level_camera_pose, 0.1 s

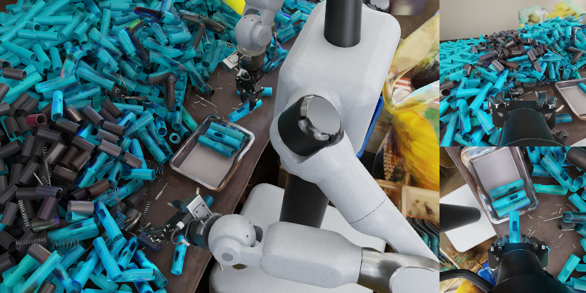R 93 1140 1075, 1 100 0, -63 0 78, 29. L -153 1061 633, -62 58 53, 65 -2 76, 88. Camera 1217, 0 78 63, 100 0 0
R523785519501600500437500578029 L462765408438558553565498576088

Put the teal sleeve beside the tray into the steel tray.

R515784508500600500465500594019
